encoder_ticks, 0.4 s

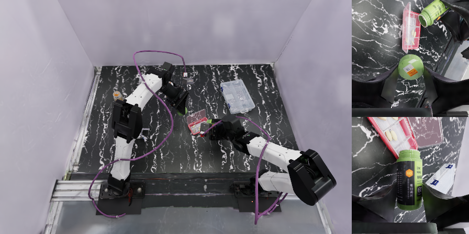R joints 32 71 28 1 1 -59, 293 -157 66, 64 38 -67, 75 -12 65, 49. L joints -25 127 116 -69 42 21, 355 29 125, -16 -66 -73, -71 -44 55, 48. Camera -162 48 952, 50 1 -87, -1 -100 -2
2416,2857,2371,2058,2064,1379,49,1767,3494,3369,1268,2522,2288,48

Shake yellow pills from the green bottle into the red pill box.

2416,2855,2372,2061,2064,1394,7,1767,3494,3369,1268,2522,2288,4
